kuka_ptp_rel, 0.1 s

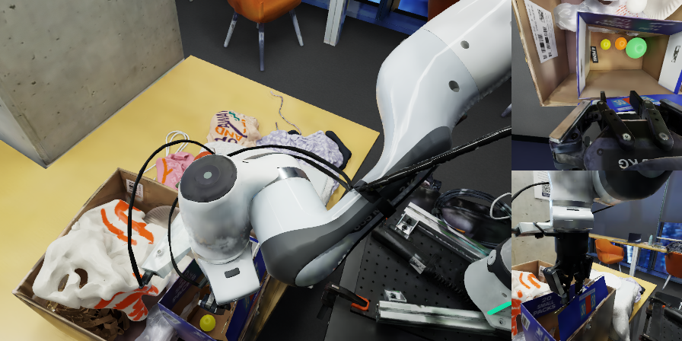R joints -12 25 46 -110 -20 125 -135, 522 313 318, -3 1 -100, -2 -100 -1, 45. Camera 371 536 1010, 26 -57 -78, -91 -41 0

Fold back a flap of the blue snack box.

PTP_REL {A1 0.01, A2 -0.03, A3 0.01, A4 -0.03, A5 -0.02, A6 0.04, A7 0.05}
GRIP(45.3)
